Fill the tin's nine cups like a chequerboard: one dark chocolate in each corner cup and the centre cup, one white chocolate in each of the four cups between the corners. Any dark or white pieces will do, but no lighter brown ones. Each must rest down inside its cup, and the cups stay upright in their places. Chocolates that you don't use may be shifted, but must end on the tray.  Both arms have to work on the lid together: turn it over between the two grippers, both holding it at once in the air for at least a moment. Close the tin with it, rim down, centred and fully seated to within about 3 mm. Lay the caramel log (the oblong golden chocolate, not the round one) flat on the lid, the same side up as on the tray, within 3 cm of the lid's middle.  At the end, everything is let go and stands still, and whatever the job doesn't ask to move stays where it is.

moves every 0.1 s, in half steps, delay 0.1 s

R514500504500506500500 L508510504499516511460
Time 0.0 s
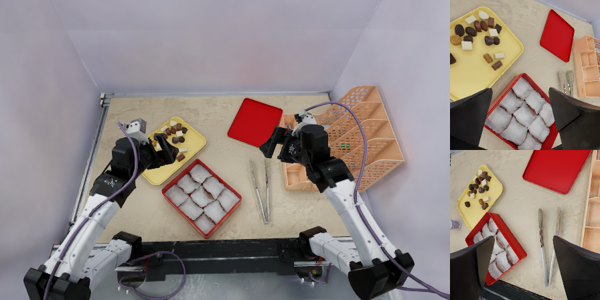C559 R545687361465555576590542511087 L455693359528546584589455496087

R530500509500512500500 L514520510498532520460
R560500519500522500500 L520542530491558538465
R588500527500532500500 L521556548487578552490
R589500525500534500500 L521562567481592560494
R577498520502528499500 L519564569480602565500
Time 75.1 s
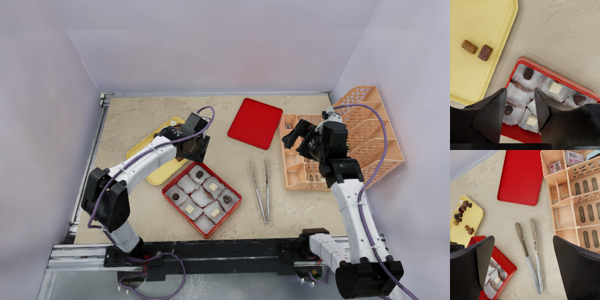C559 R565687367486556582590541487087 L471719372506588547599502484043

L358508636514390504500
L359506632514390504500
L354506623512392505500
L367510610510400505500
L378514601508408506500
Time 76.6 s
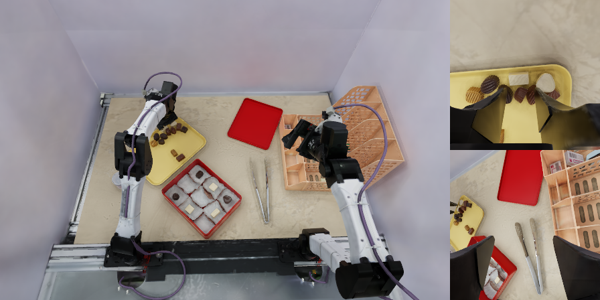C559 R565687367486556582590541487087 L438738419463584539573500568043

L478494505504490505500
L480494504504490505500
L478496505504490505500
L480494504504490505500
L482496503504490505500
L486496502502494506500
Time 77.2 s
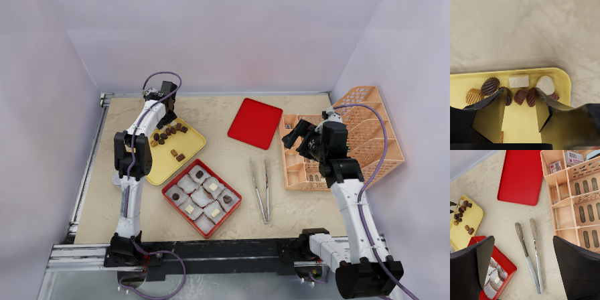C559 R565687367486556582590541487087 L436738419461583539571500570043

L492498500
hold
hold
L501502496
L503502495
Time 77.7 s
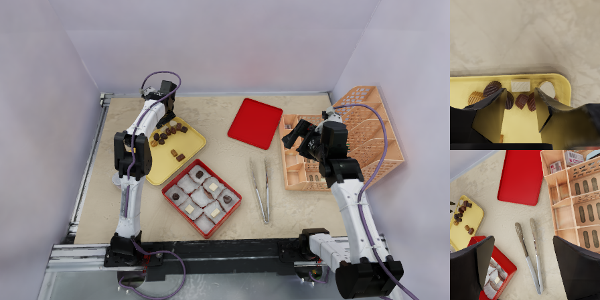C559 R565687367486556582590541487087 L435737420459582540570500571043

L503502497
L503502497
L503502497
L503500497
hold
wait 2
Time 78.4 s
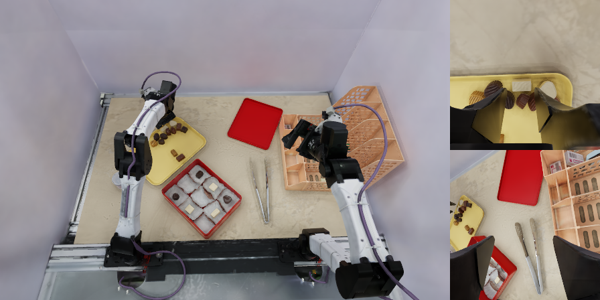C559 R565687367486556582590541487087 L435738419459582539570501571043

hold
L501504502502500499500
L501510504
L501518504
L502524506
L501532504
L501536502
L500540500
L501538502
L501532502
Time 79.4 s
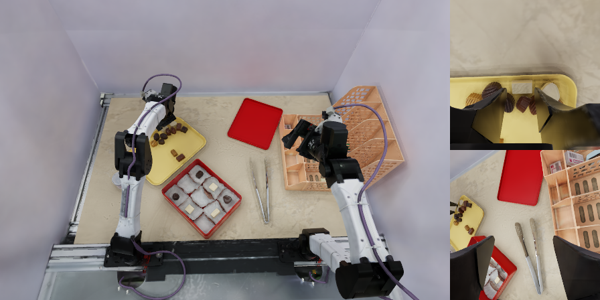C559 R565687367486556582590541487087 L435742419459583538570502571043

L501526502
L501520502
L501512504
L502508506
L501508504
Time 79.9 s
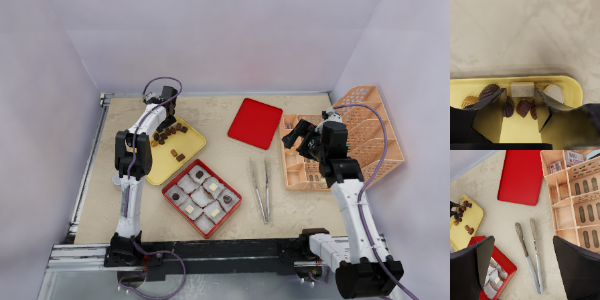C559 R565687367486556582590541487087 L435744419459583539570501571043

L501508502
L501506502
hold
L501496504
hold
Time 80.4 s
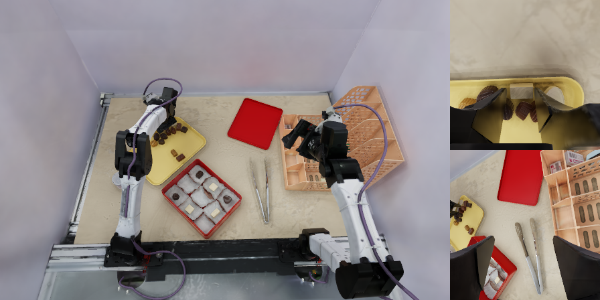C559 R565687367486556582590541487087 L435746419459582539570501571043

hold
hold
hold
L499498498497500499475
L499498498497500499475
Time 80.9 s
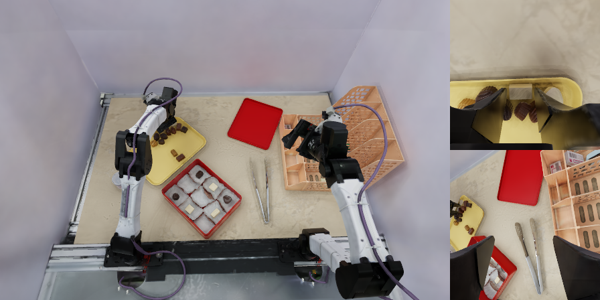C559 R565687367486556582590541487087 L435746419459582540570500571037

L499498498497500499482
L501498497497500499486
L500498500497500499486
L500498500499500498486
hold
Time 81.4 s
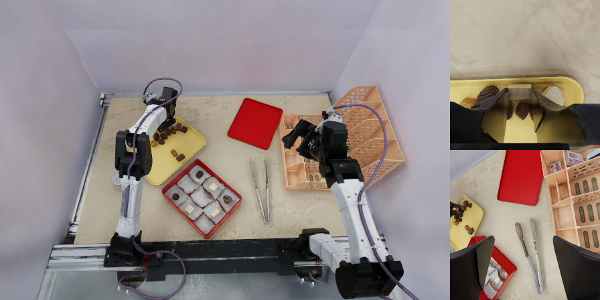C559 R565687367486556582590541487087 L435745419459582539570501571034

hold
hold
hold
hold
hold
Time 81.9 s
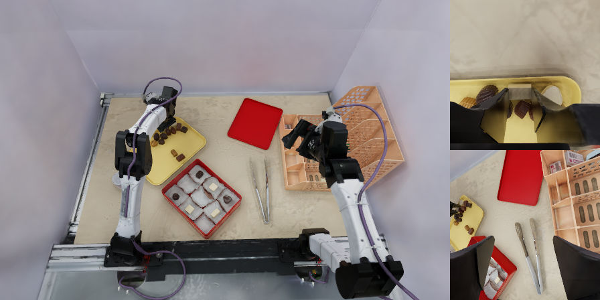C559 R565687367486556582590541487087 L435745419460583539570500571034

L499486504502500499490
L501472510504500501490
L501448504506502500490
L502430499506506500490
L506400467505516503490
L512358444508526504490
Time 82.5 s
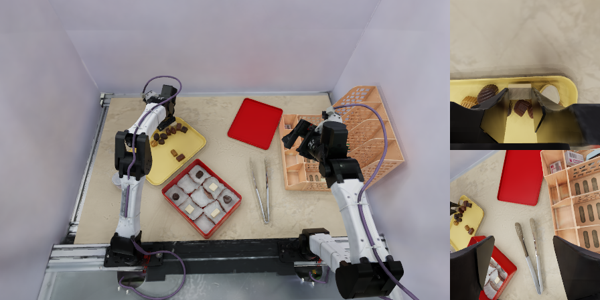C559 R565687367486556582590541487087 L435743419460583539571500571034

L542346412514542506490
L571352398521554508490
L597396374521558512490
L616434368517560516490
L611460359514556517490
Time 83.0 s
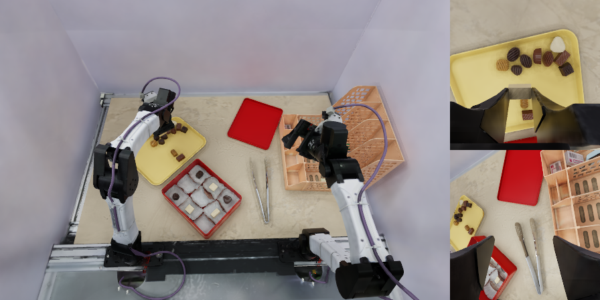C559 R565687367486556582590541487087 L445722394469580551586501550034

L595466355512552517490
L584464352512544513490
L579464350512538511490
L580474381518536505490
L577488405521532500490
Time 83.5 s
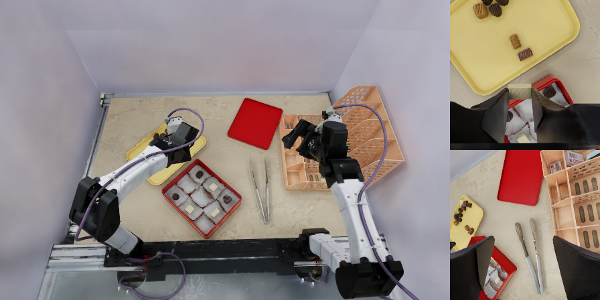C559 R565687367486556582590541487087 L464718363484577562598504519034

L554524444518518498490
L540546475519508494490
L523566499515502495490
L513574508513502496490
L512564511510500499490
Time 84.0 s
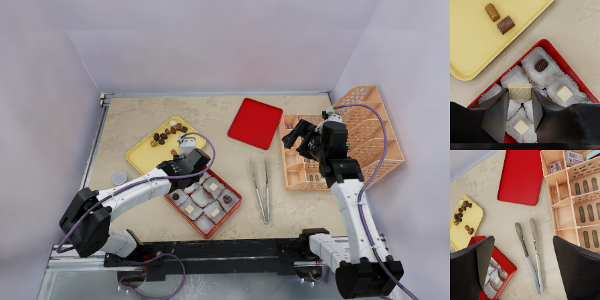C559 R565687367486556582590541487087 L470729353490576565599504510034

L509556510510500499490
L508538512510500499490
L507530510510500499490
L505526511509500501490
L502526508509500501490
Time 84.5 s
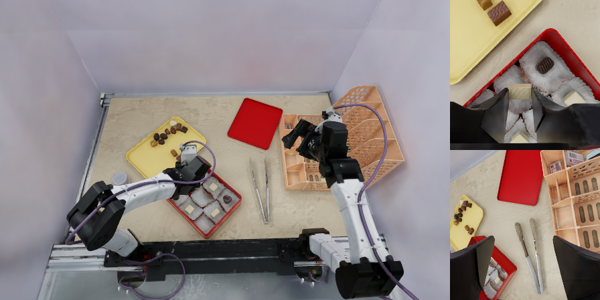C559 R565687367486556582590541487087 L470738353490576564599505510034

L496526501505502503490
L490524495502502506490
L492516496
L496510499
L497506499
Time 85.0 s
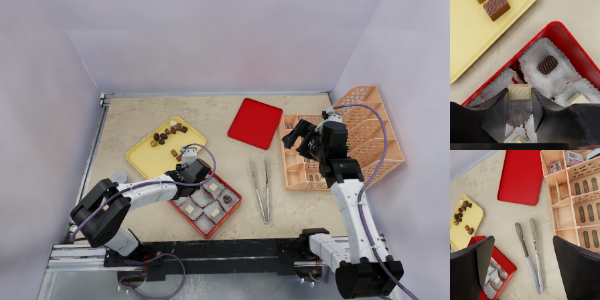C559 R565687367486556582590541487087 L470742353490576564599505510034

L496506499
L497506499
L496506499
L496506499
L495506497
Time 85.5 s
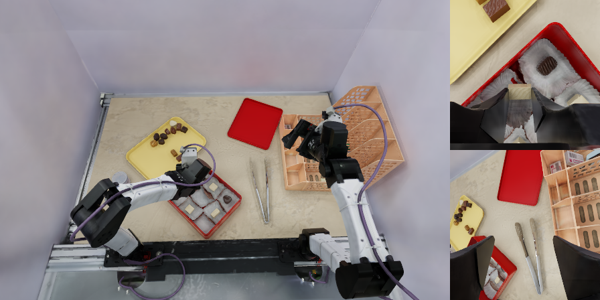C559 R565687367486556582590541487087 L470742353490575565599505510034

L495506497
L494506495
L494504495
L494504495
L494504495
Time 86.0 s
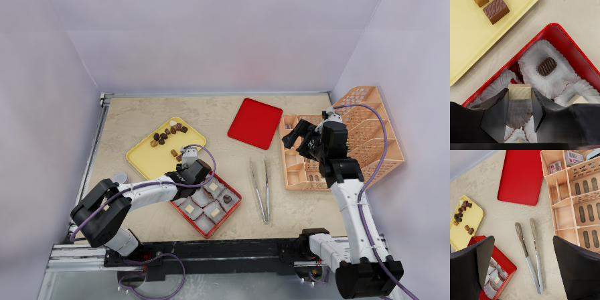C559 R565687367486556582590541487087 L470742353490574566599506509034

L494504495
L494504495
L494504495
L494504495
L496504495
L496504495
L496496495
L496488495
L496478493
L498470492498500501490
L500464494498506501490
L509456495497514499490
L518454498494536500490
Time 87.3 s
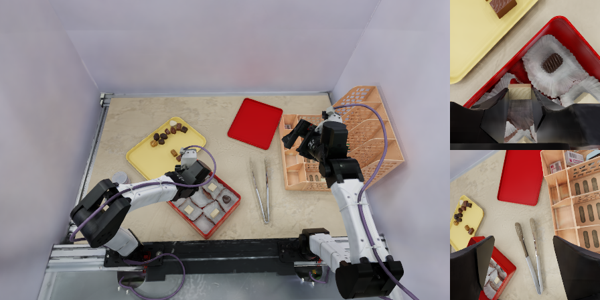C559 R565687367486556582590541487087 L466742351486576563599513508034

L528454502488556502490
L536452508485566500490
L536452510485568500490
L536448514487566498490
L536446514488566495490
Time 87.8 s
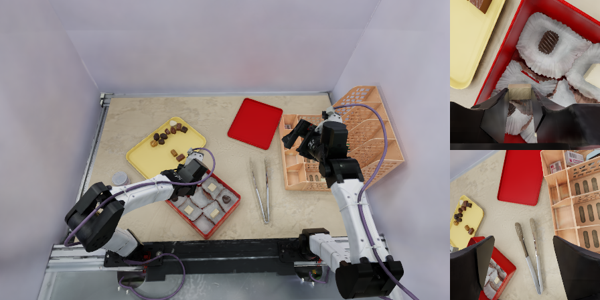C559 R565687367486556582590541487087 L466741347496584554594522473034

L535444518493556492490
L536444522497548490490
L537446526502532487490
L536448529505520484490
L534452529509512481490
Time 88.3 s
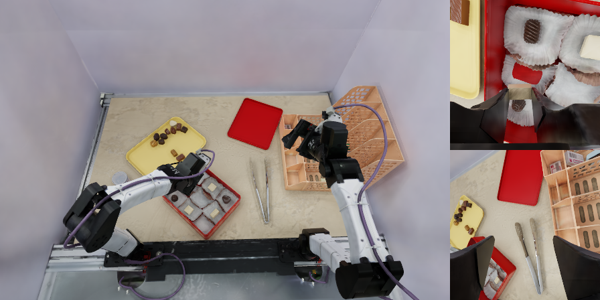C559 R565687367486556582590541487087 L466738347504589545582522448034

L532456528509506481490
L534456527511504480490
L534456527511502480490
L534456529512502479490
L529458527511500480490
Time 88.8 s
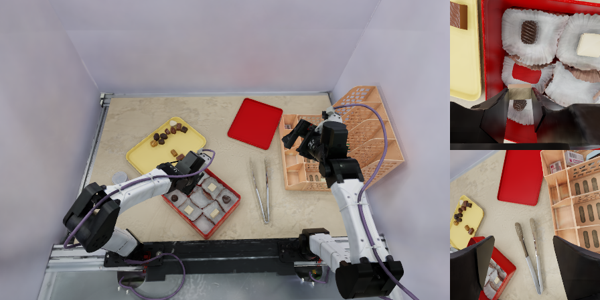C559 R565687367486556582590541487087 L467737348507589545581521446034

L520470519510500484490
L515482514507500489490
L511494507505500494490
L506500505
L503502503
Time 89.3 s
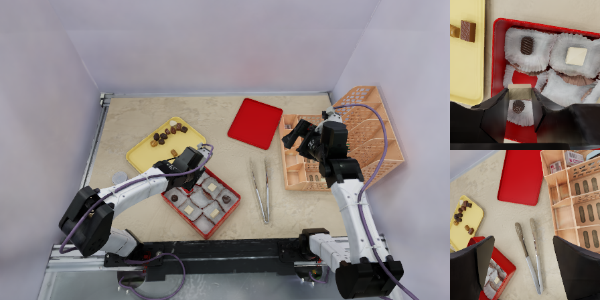C559 R565687367486556582590541487087 L470733350513586548583517446034

hold
hold
L499504498
L497504497
L497504497
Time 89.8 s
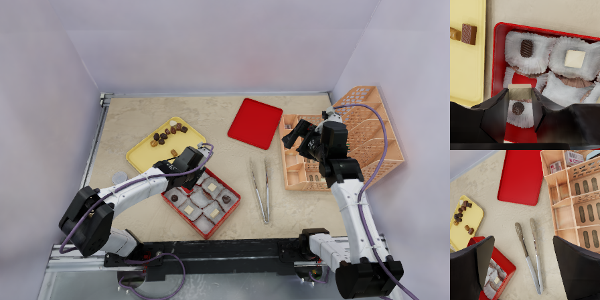C559 R565687367486556582590541487087 L470733351514586549583517446034

L497504497
L497504497
L497504497
L497504497
L497504497
L497504499
L497504499
L496504499
L497504499
L496508495499510496490
L497512490500520492490
L490518488501524489490
L489514491502522487490
L498508501505516488490
L504510507505510490490
L509514510506508492490
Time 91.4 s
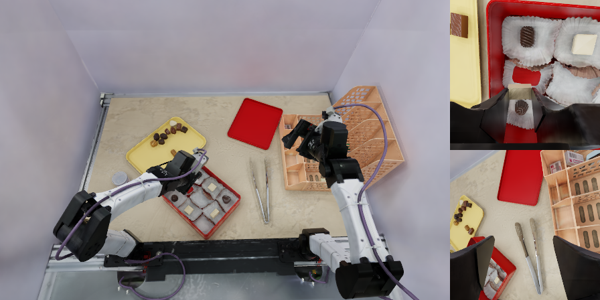C559 R565687367486556582590541487087 L466738349519586547579514441034

L507518510506504494490
L505522509505504494490
L505524509503502497490
L503524501499504498490
L505522494497508499490
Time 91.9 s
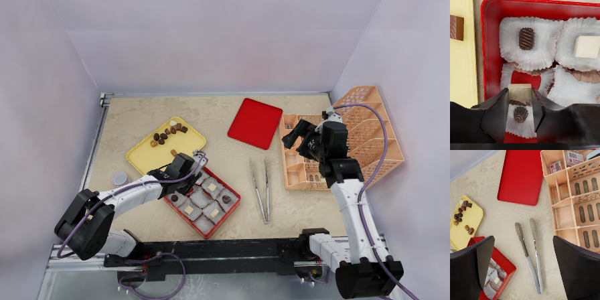C559 R565687367486556582590541487087 L466742349520585548580514441034

L505514494497508499490
L505508496497506499490
L506506498499506498490
L506504500499506498490
L506504500499506498490
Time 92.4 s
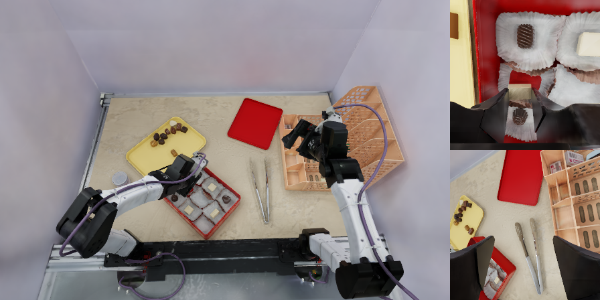C559 R565687367486556582590541487087 L466743349520586547579514441034

L506504498499506498490
L504504499
hold
hold
hold
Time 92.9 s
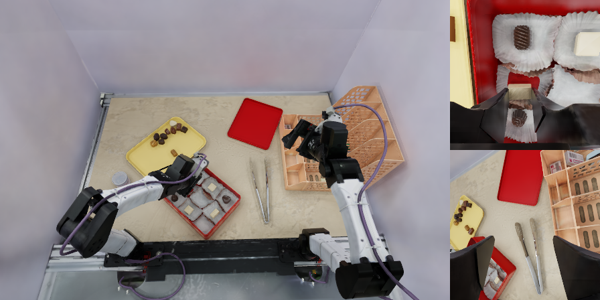C559 R565687367486556582590541487087 L467743348522586547578513438034

hold
hold
hold
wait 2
L500498500500500500514
L500498500500500500508
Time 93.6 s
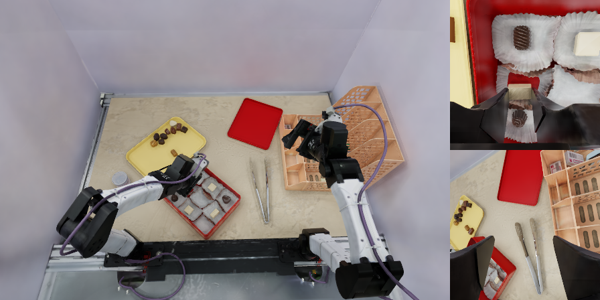C559 R565687367486556582590541487087 L467743349522586547578513438034

L500498500500500500506
hold
L500484500
L500468500
L500436500
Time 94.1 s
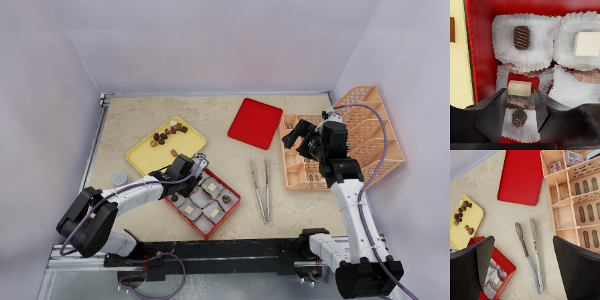C559 R565687367486556582590541487087 L466744348522586546578513438041

L501404502
L499370504499502498500
L490358495496504501500
L474386517489512504507
L461418537485520505507
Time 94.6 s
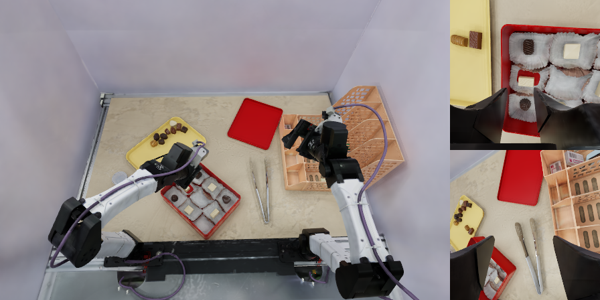C559 R565687367486556582590541487087 L468722352525584549577513438042

L440466577480522504505
L432500605478524503500
L429518621477524501500
L430518624479524498500
L438508624482524495500
